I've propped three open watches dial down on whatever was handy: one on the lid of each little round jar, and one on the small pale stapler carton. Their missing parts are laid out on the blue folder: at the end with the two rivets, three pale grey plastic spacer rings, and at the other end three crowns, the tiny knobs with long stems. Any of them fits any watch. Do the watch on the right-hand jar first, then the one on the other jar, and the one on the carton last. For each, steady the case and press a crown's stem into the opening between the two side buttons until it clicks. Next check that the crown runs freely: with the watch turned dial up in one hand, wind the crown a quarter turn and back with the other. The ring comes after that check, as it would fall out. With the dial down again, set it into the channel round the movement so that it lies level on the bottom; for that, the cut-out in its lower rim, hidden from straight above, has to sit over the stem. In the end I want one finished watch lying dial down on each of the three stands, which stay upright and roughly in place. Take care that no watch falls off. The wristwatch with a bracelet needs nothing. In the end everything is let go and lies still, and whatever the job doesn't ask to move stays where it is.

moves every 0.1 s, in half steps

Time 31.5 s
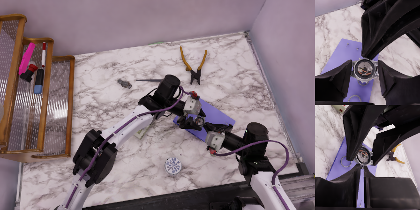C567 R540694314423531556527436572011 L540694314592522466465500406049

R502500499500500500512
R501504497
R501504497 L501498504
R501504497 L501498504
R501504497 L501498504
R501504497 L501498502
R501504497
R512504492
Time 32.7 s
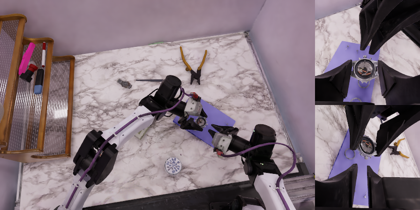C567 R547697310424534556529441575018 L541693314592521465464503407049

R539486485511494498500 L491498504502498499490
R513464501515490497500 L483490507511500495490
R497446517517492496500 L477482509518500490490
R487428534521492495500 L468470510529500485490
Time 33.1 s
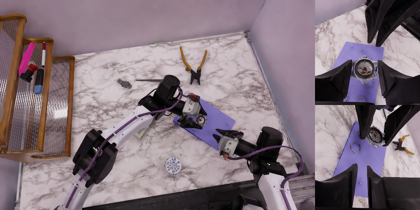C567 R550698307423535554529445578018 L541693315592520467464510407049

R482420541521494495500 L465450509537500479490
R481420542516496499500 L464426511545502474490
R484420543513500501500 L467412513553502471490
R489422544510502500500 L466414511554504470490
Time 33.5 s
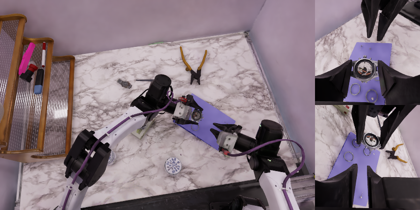C567 R545689310420532550526442577018 L536687319595516472468533411049

R489426544510504500500 L467424508553504471490
R490426546507504500500 L467434506552504474490
R491428543506504501500 L467438506551504475490
R492428545507504503500 L467436506551502475490
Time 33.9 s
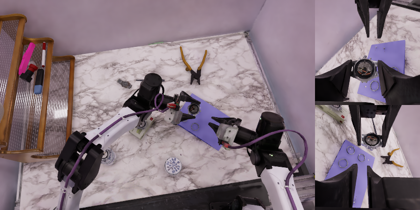C567 R543681314418530549526443578018 L532680322596510474473559424049

R491428543505502504500 L466434507551502475490
R490430541505502504500 L466434507552502476490
R488426542506500505500 L466434507552500476490
R487424541507500507500 L467436506553500478490
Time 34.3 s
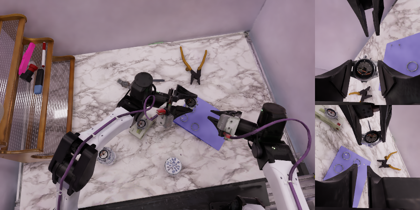C567 R541674317417529548527446580018 L528673324597505476482579442049

R486424539507498507500 L466438504553498478490
R483422536506496508500 L467440506553498478490
R479422534507496510500 L466440507551498479490
R478420532505494511500 L466442507551496479490
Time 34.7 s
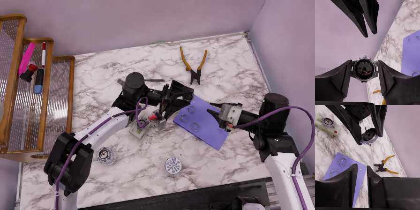C567 R539666321415526546528449581018 L524666327597500478492593465049

R476422531505494511500 L466442507552496481490
R477420533505494511500 L467444506552496481490
R475422534506494513500 L467442506552494481490
R474422533506494513500 L468444507551494482490
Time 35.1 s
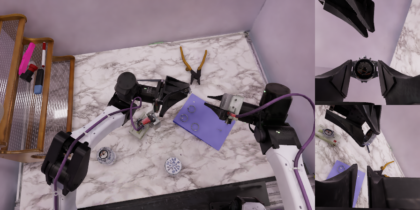C567 R535659324412523542528454584018 L520660329598496478502600491049

R474422533506494513500 L468444507551492482490
R472418534508494512500 L470446509551492482490
R472416534511494512500 L470446509551492482490
R469418533511494512500 L471448510551492482490
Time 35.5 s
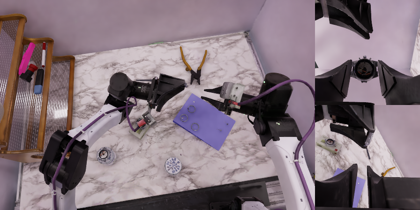C567 R532652326410520538528459587018 L516653330597493479511598518049

R469420533511494512500 L471448515551492482490
R469418536514494513500 L474450518551490482490
R469416536514496513500 L476452521551490482490
R469416536515496514500 L478462525549490483490
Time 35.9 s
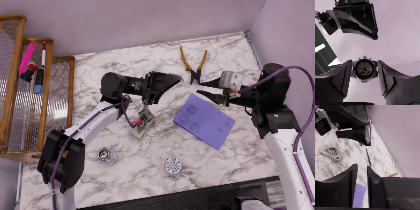C567 R527647329408516534527464589018 L512644331597489478520587546049

R469416536516496513500 L480474528545490484490
R469416536516496513500 L482482530543490485490
R468416534516496513500 L482482530543490485490
R467418533515496511500 L483478529543490485490
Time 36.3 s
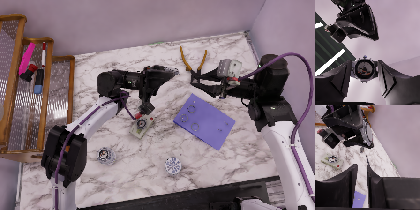C567 R523641332406512531526468591018 L509639333596487477525569567049

R468418532515498511500 L482476530545490484490
R468420532517498510500 L483476529542488483490
R470424530518498512500 L483480529542488483490
R472426529518500512500 L484482530540488484490
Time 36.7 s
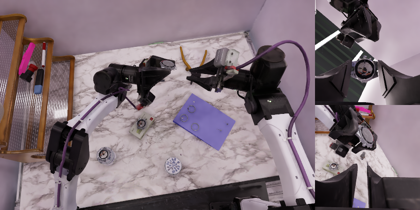C567 R519636334405509528525471592018 L507635335596485476528549583049

R473428528518500512500 L484480530542490483490
R475426527517500510500 L486482532541490482490
R477424526518502509500 L486486532539490483490
R477430523518502509500 L489492530533490484490
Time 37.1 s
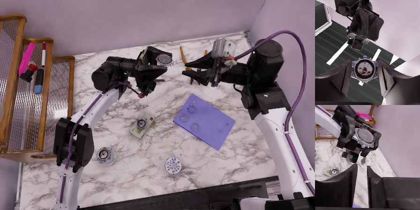C567 R515631336404506526524474594018 L504631337595483474528518594049

R479440519518502509500 L489492527529492485490
R482448520518504509500 L492494523518492487490
R488452521520504508500 L494498523509494492490
R490452521522506507500 L495504525497494495490
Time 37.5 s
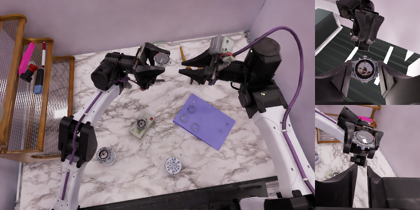C567 R513629336403504524523476594018 L503629337595483473527500596049

R495452521522506507500 L499504527491496497490
R495454521522506504500 L500506529486496497490
R496456519522506504500 L500506529483496497490
R496456519522506504500 L502506530482496498490
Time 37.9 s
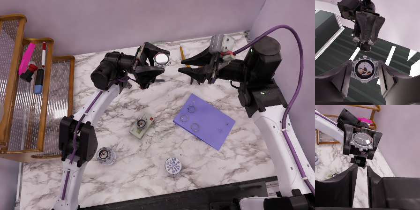C567 R512628336403503524523475594018 L503629337595483473527497596049

R497462517521506505500 L500504529483496497490
R499470513517504503500 L501502526484496499490
R500480510511504502500 L500498522488498496490
R500488507506502501500 L499492513492498496490
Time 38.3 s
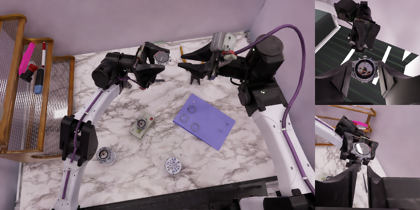C567 R512624338403500526524468592018 L503631340595482475526502596049

R501496504 L498490504
L500494500
L499496498
L501498497
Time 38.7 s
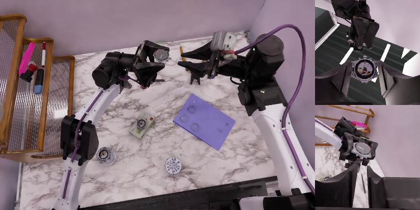C567 R512623339403499526525467591018 L503630340595480476525503597050

L499498496
L501498494
L501498494
L499498496
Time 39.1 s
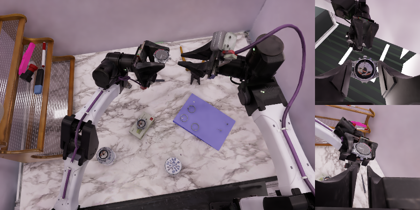C567 R512623339403499526525467591018 L503630341595480476526504597050

L499496496
L500494493
L500494493
L498496494
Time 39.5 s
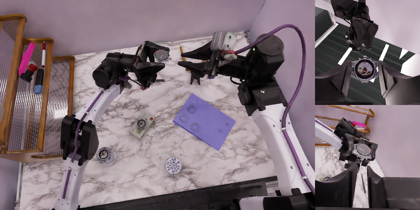C567 R512623339403499526525467591018 L503631341595480476526505597049

L500494493
L500492493
L500492493
L498492494
L498492494
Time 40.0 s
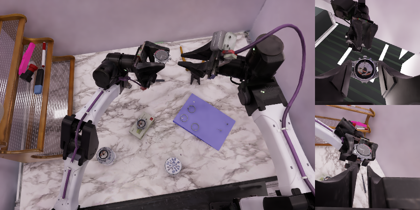C567 R512623338403499526525468591018 L503631341595480476526505597049

L500492493
L498492494
L499494496
hold
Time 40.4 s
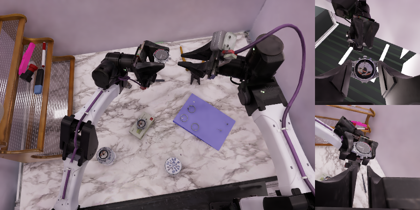C567 R512624338403500526525468591018 L503630340595480476526504597049

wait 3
R498500501
R496502501
R486506505
R479508505498500501500
R480508506
R482506510
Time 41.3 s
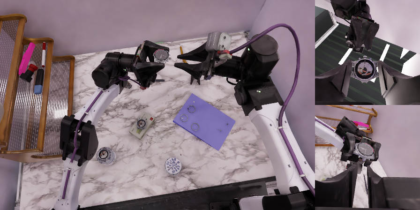C567 R509625338403500524523470592018 L503630340595480476526504597049

R486502512501504502500
R484502511
R485498510
R485496510502504503500
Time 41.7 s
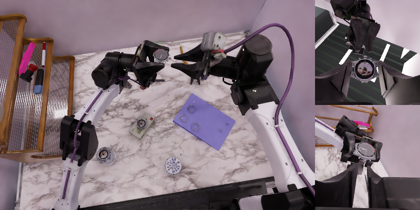C567 R507626339403501525523472593018 L503629340595480476526504597050

R486494512504504502500 L501504502
R488492511504504502500 L501506502
R490492510506504501500 L501506502
R494492509506504501500 L501506502
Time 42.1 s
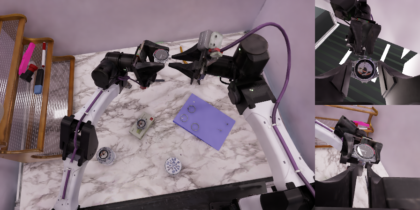C567 R505627339403501525524472593018 L503629340595480475526503597049

R497492507506502501500 L501506502
R499492506506502501500 L501506502
R499494506 L501504502
R498494504 L501504502
R498494504 L501504502
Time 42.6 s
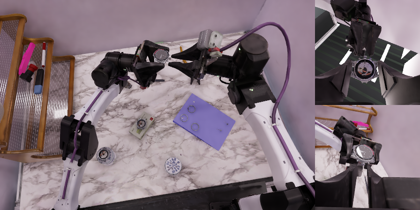C567 R505626340403500526524472593018 L503629340595480475526503597049

R498496504 L501504502
R499496503 L501504502
L501504502
L501504502
